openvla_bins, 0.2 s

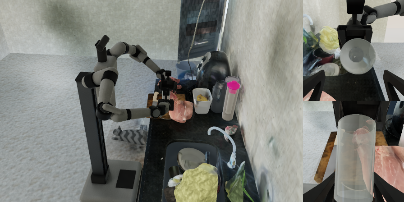R 93 7 1757, 4 -24 97, 100 2 -4, 49. L 108 -70 1827, -9 56 -83, -100 -5 8, 80. Camera 1339, 0 -83 -56

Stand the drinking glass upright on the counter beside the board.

128 128 128 128 128 128 15 128 128 128 126 128 128 226
